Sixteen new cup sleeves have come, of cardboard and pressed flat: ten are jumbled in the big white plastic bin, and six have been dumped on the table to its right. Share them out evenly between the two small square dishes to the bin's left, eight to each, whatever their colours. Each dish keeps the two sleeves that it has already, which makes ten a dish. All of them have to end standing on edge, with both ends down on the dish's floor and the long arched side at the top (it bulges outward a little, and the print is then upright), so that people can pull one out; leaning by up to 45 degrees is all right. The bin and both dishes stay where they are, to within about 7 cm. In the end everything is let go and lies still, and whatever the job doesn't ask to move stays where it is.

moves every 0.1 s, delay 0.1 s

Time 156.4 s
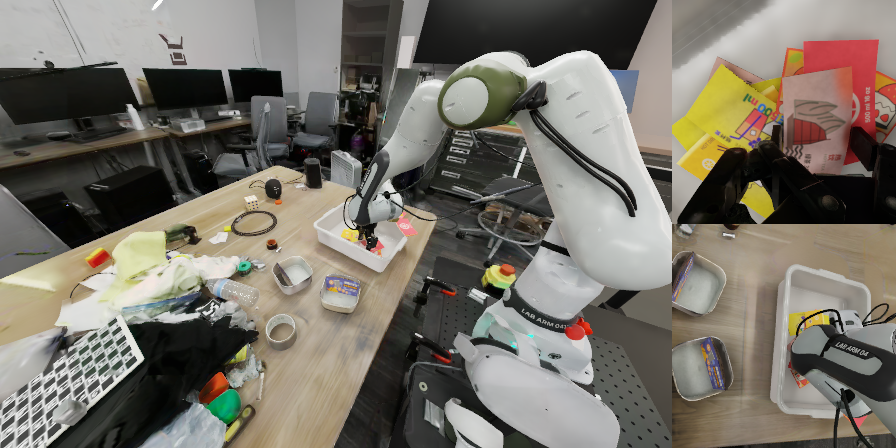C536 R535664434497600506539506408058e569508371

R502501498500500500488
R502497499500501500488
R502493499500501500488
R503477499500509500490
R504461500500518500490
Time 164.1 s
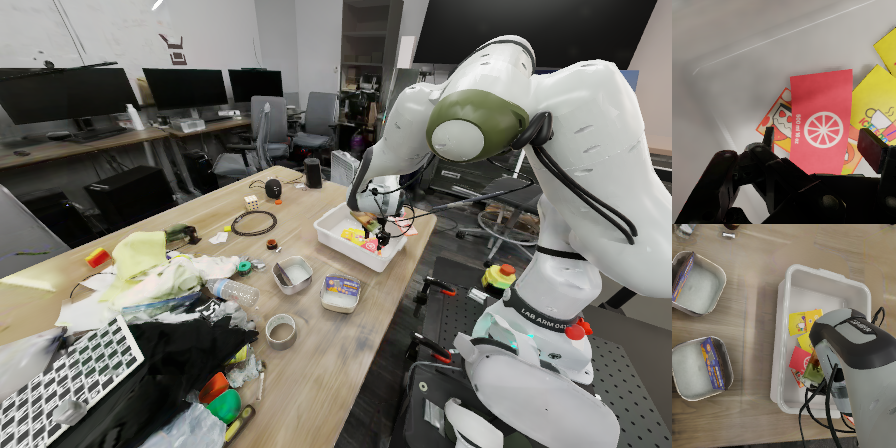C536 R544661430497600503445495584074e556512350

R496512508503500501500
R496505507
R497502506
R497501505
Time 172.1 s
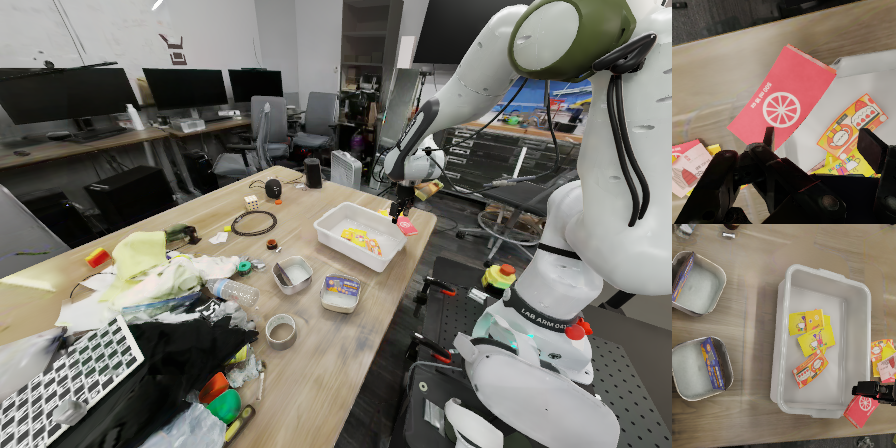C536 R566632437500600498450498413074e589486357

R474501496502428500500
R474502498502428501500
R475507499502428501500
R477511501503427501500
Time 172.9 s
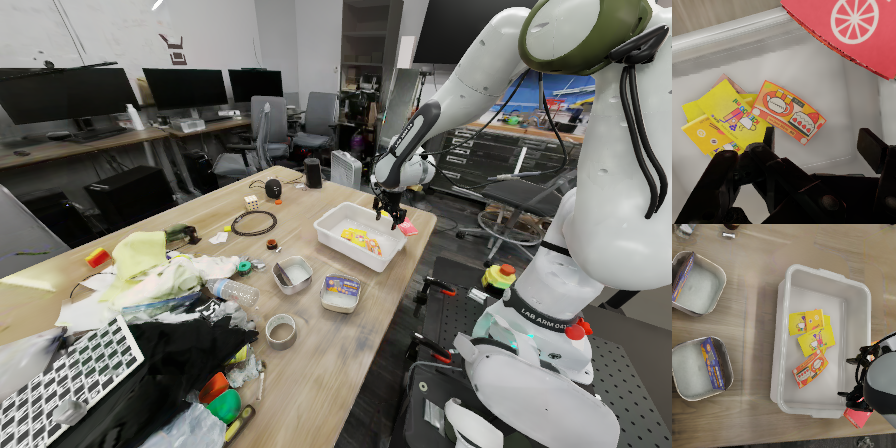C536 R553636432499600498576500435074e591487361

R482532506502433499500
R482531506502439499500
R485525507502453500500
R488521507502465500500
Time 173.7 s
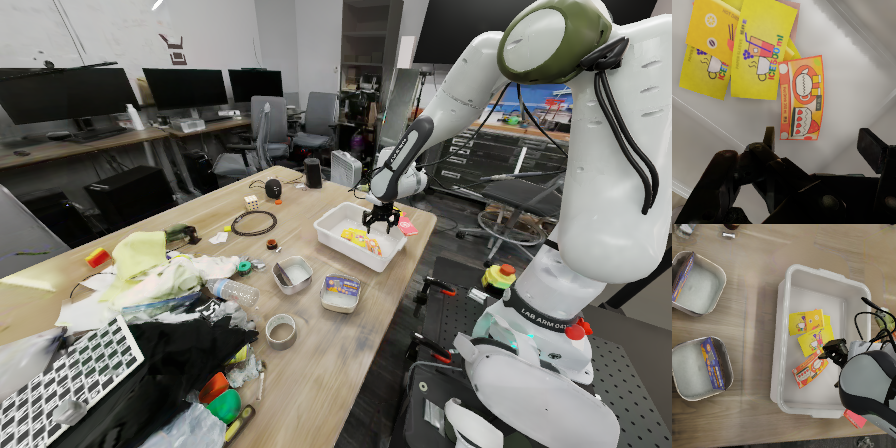C536 R548644431500600498600500507074e590492369

R495508506501497501500
R494508505501497500500
R495508504
R497507503
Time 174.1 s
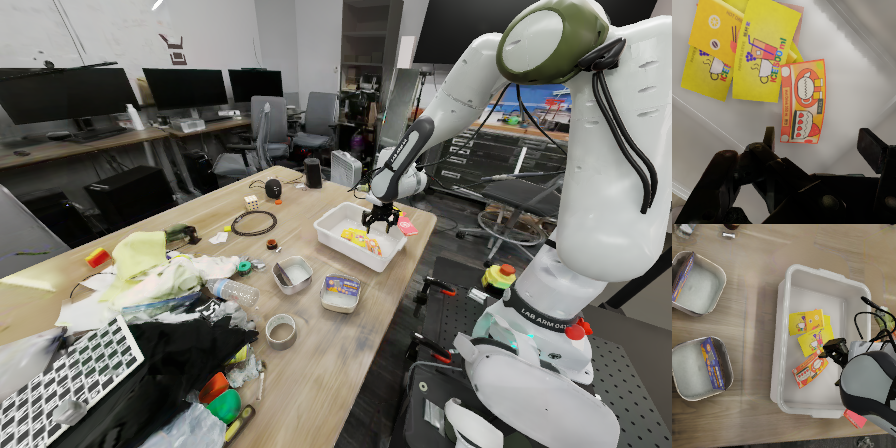C536 R547645432500600499600500510074e590492370

R499504502
R500502502
hold
R500498500
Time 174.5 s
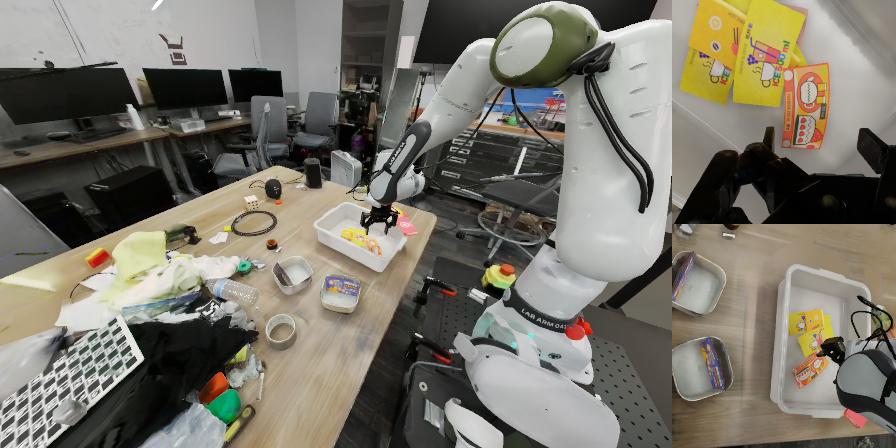C536 R546647433500600499599500510074e589494371

R500498499
R501498498
R501498498
R501498498
R501498498
R501498498
R501498498
R501503498500500501500
R501507498500500503500
R501519498500500506500
R501531499499500508500e514518532
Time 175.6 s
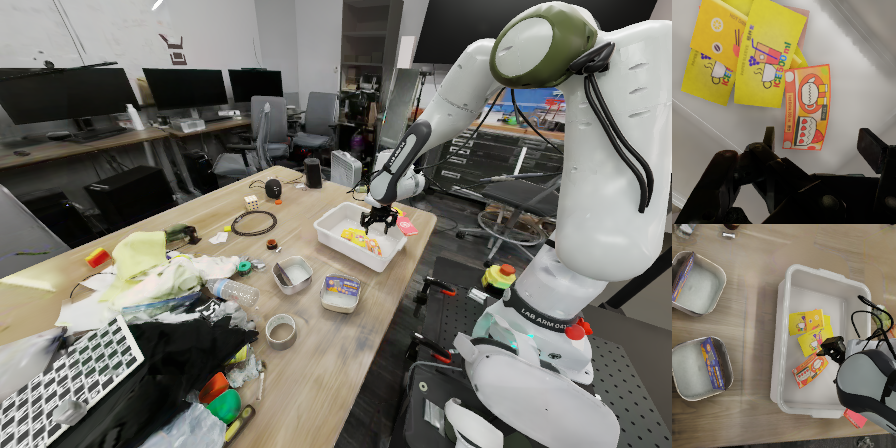C536 R546648432497600500599503510074e591495375

R502543499499501510500e517527543
R502549500499501511500
R501545501499500509500
R499538501499500507500
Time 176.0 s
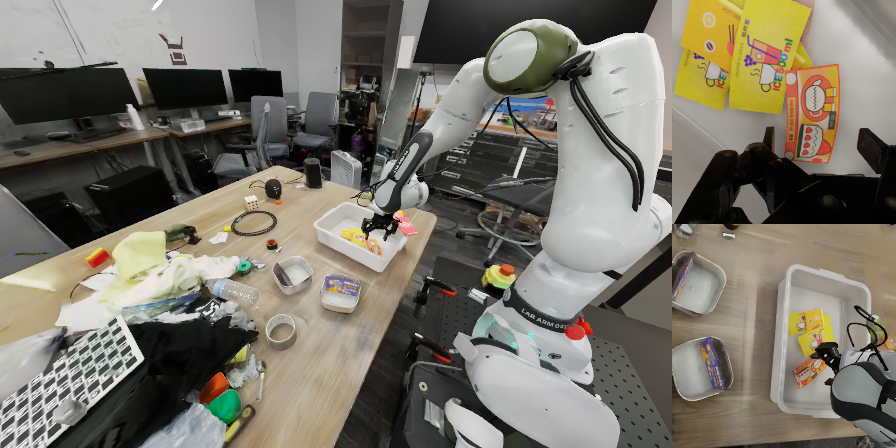C536 R547658432489599499599511509074e594500382

R495526501499499504500
R493517503e509518519
R493510504e508512514
R495507504
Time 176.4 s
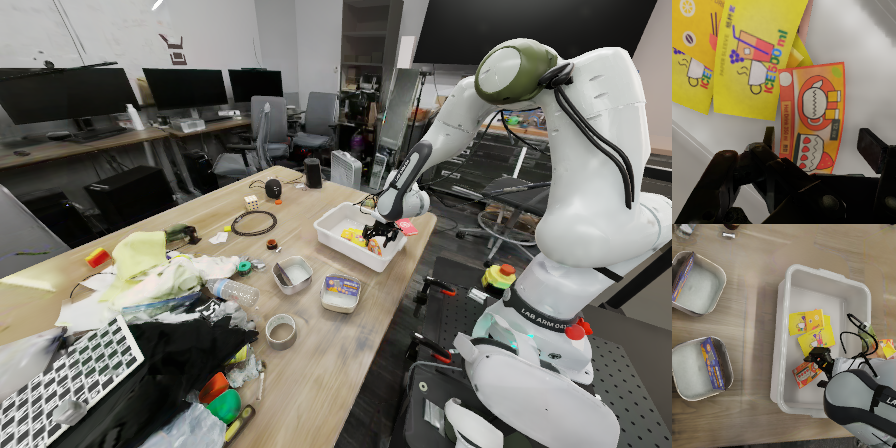C536 R547663432486599498598514511074e597505388

R497507504
R496506503
R495506502
R496506501
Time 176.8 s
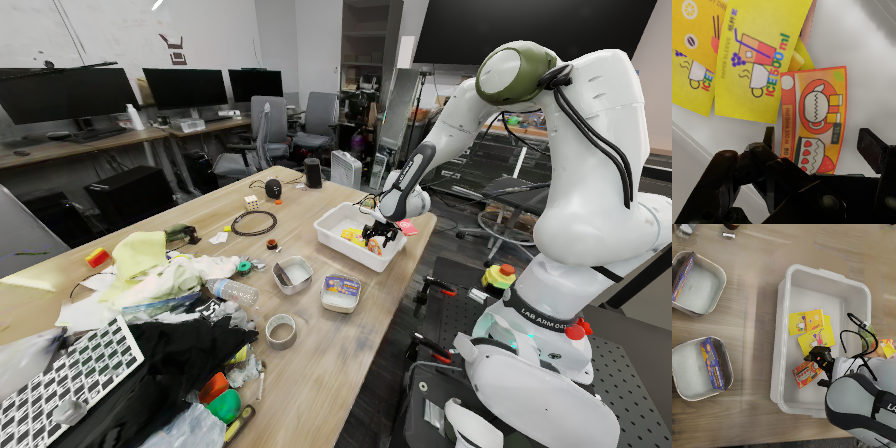C536 R546664432486599498598515511074e598506390

R498505501
R500503501
hold
hold
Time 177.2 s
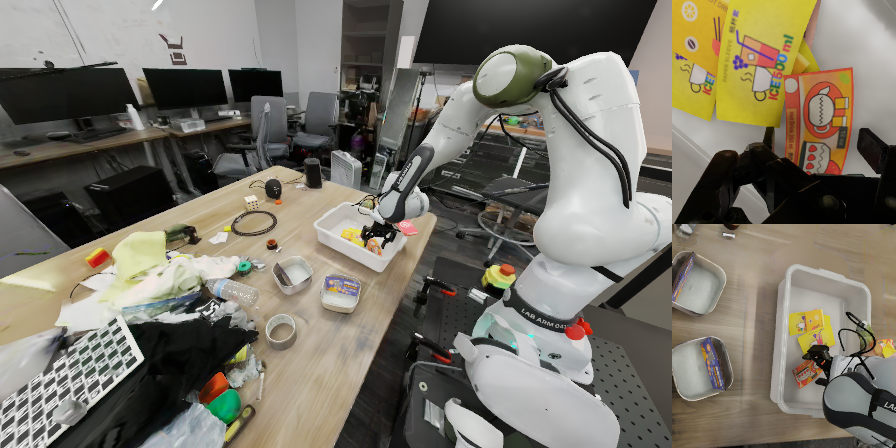C536 R546665432485599498598515510074e598507390

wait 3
R501501500
R501502500
R501502499500500500492
R501502499500500500492
R501501498500500500485e509502505
R501500496500500500491e510501504
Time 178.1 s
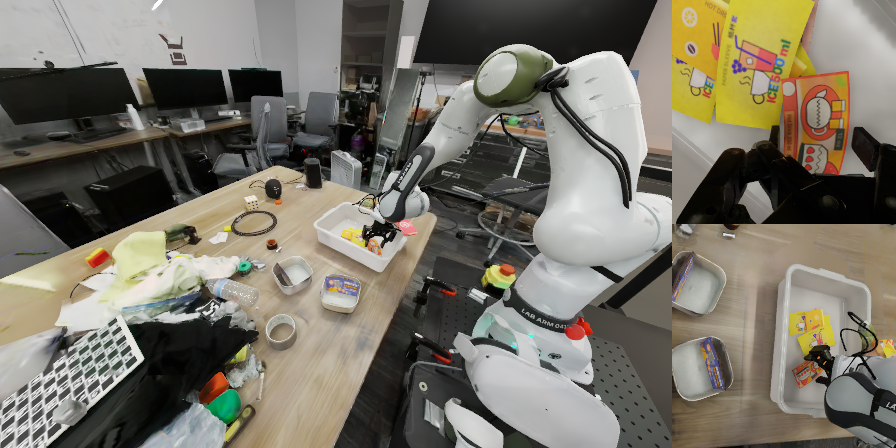C536 R546664433485599498598515510064e599507390

R502500496500500500483
R500500500500500500488
R500500500500500500489
R500500500500500500489
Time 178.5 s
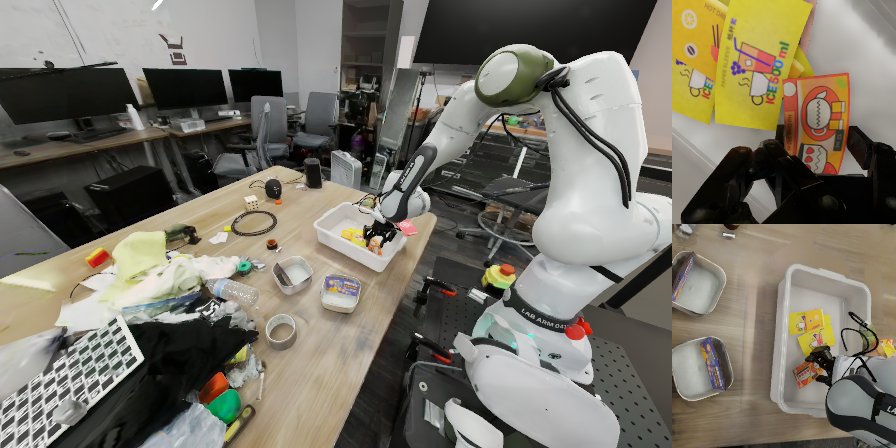C536 R546664434485599499598515510057e599506390

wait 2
R500499500
R500496500
R500493500
R501483500500508500490e508488493
R501473500500516499490e506480485
R503460500500531498490
R506450498500543497490
R508443495499555496490
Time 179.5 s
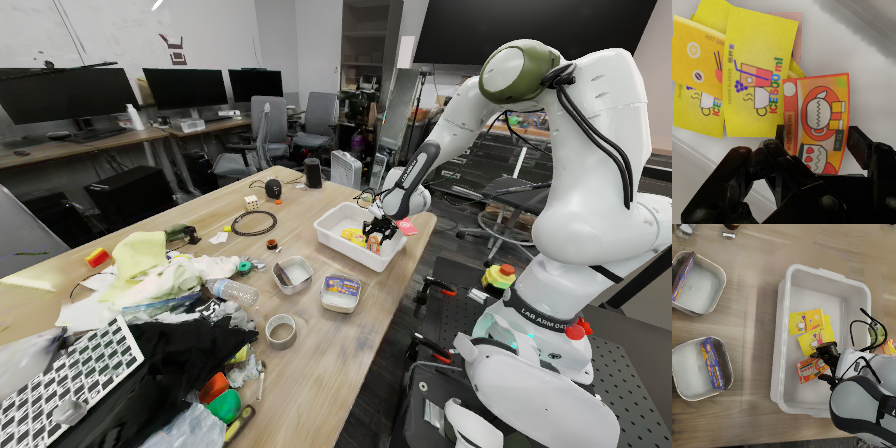C536 R545658436485599502598515484057e599502386

R509440491498562495490
R509438489497567495490
R509437488497569496490
R512441489496570498490
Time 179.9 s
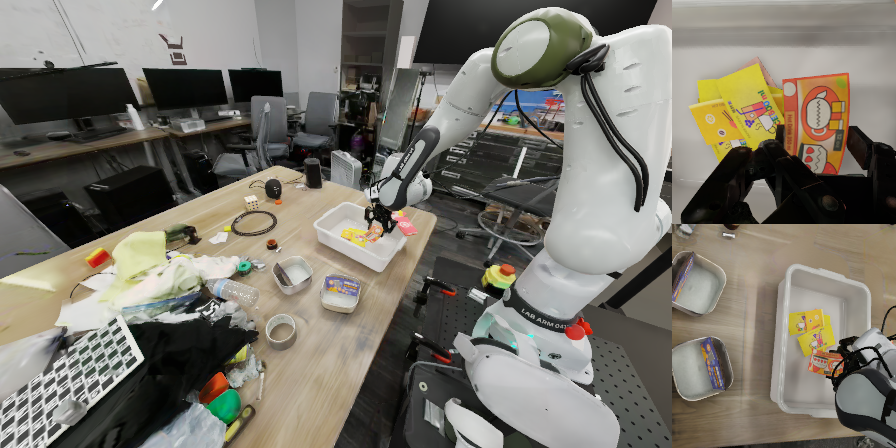C536 R547644437493599509568511428057e594493373

R515446490496571499490
R524459492495572501490
R531469494495572501490
R539481496495572502490
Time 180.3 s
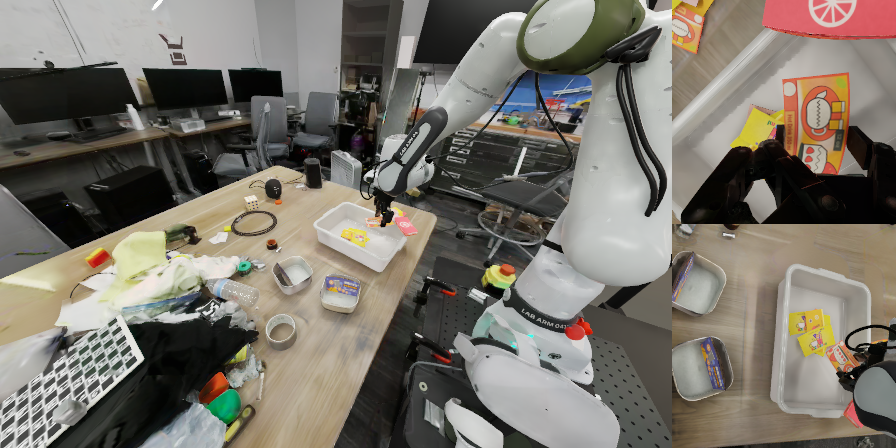C536 R553631439501600508494508401057e594487362

R544489497495572502490
R545493497495571503490
R544495497495571504490
R540497496496567505490
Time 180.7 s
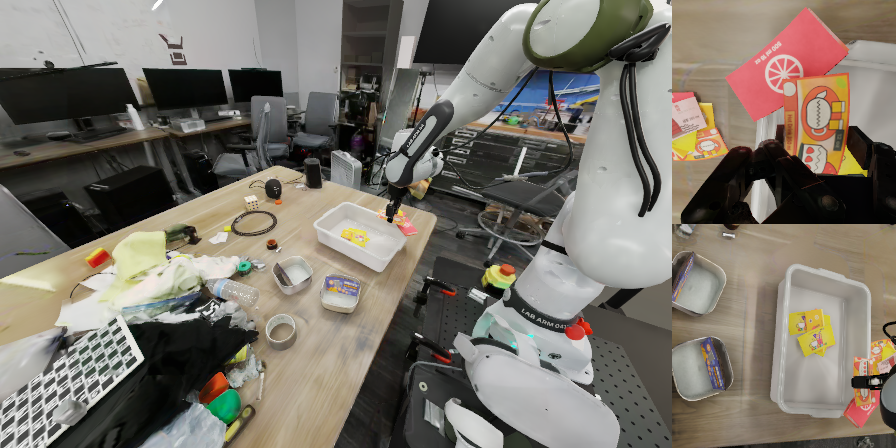C536 R566631442504600505435506424057e595485361

R536499496496564505490
R527506494497552505490
R520511493497541504490
R510516492497526503490
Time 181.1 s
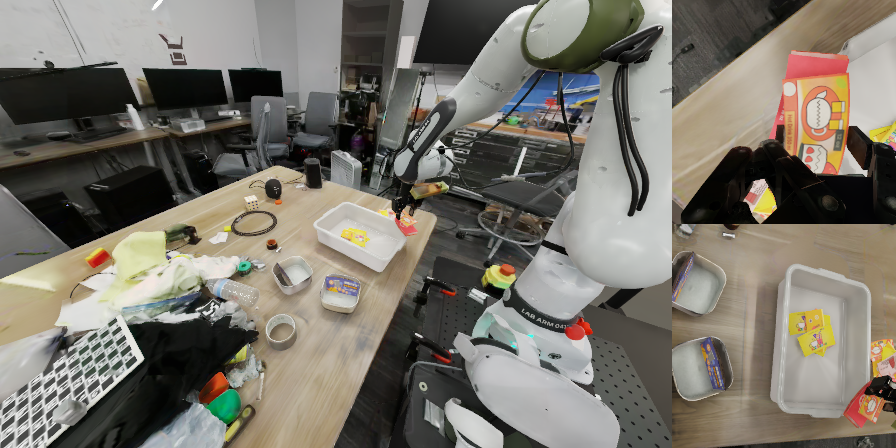C536 R577632444502600502404502471057e596486363

R505520493498515502490
R500516494499508501490
R498512495499505501490
R496507496499503501490
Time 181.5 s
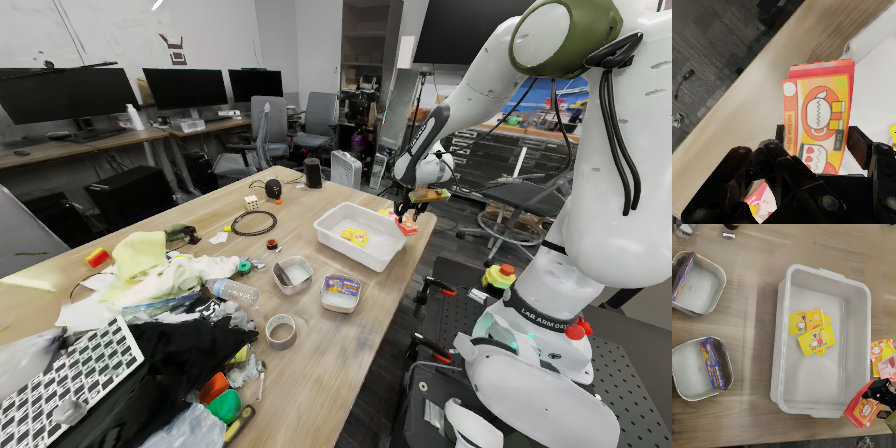C536 R579637443502600500402502482057e594487365

R495502497499503502490
R495500498500502502490
R495498499500502502490
R495498498500502502490
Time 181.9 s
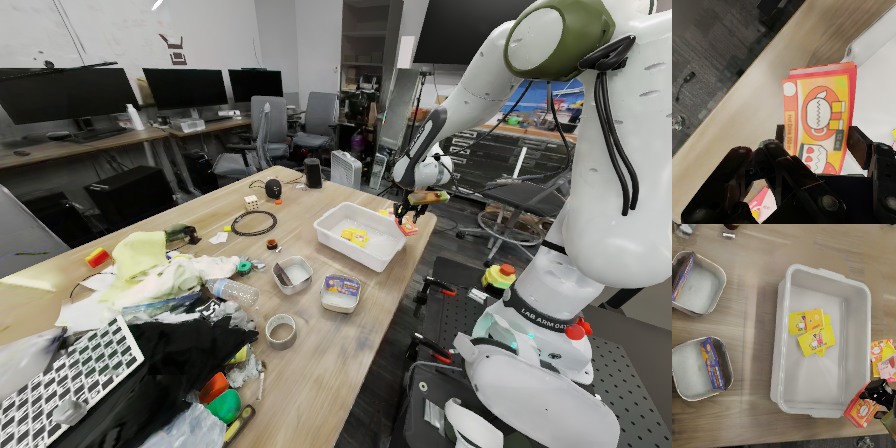C536 R579638443502600501402502483057e593488365

R496499498499502502490
R496499498
R497498498
R499498499
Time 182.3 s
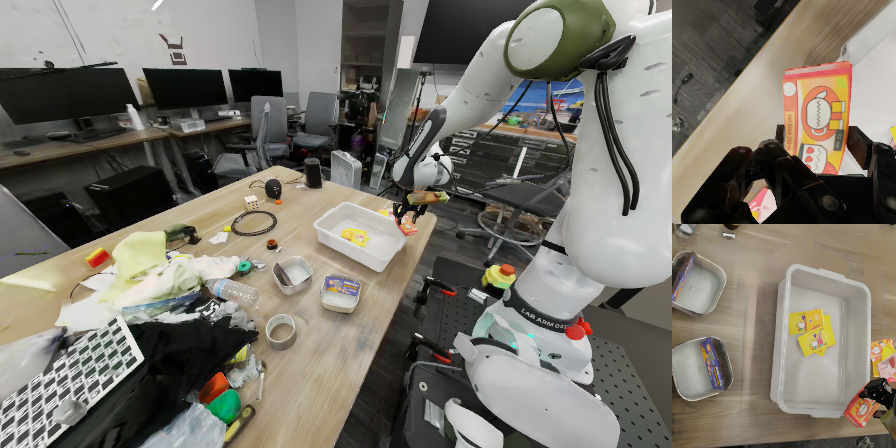C536 R578638443501600500401501484057e593488365

R499498499
R500498499
R500499498
R500499498
R500499498
R500499498
R500499499
hold
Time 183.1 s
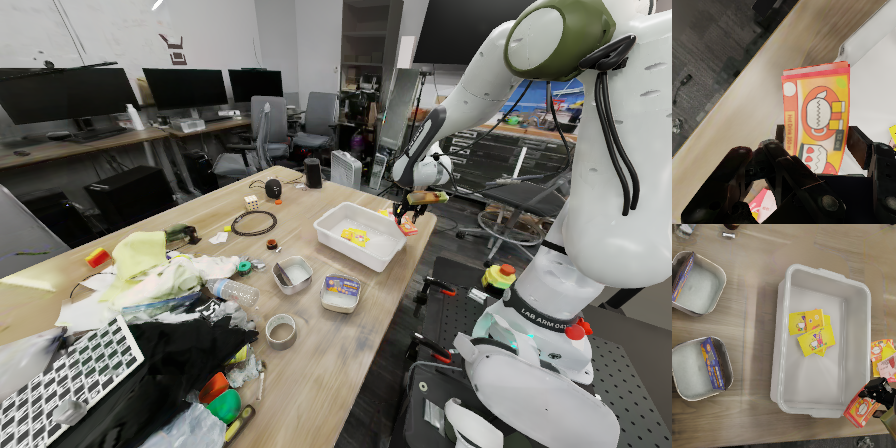C536 R578638442501600500401501485057e593488365

hold
hold
hold
hold
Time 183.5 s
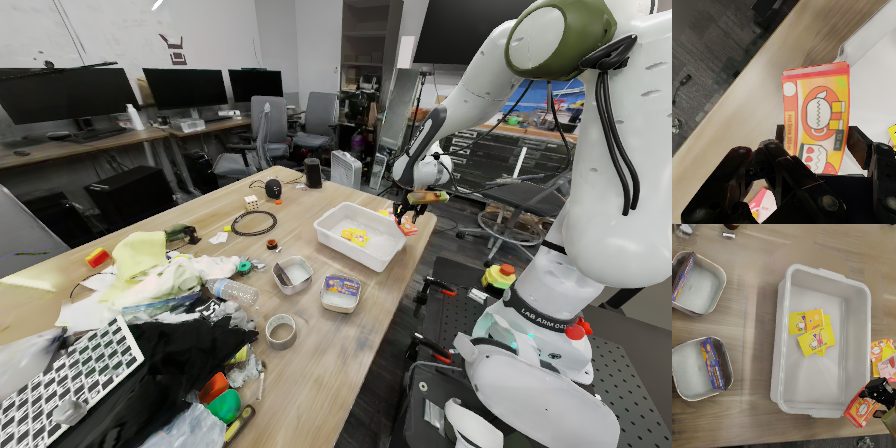C536 R578638442500600500401500484057e594488365

hold
R500500496
R501499493
R501499494
R501499495
R501500496
R501500496
R501500496
R501500496
R501500496
R501500496
R501500497
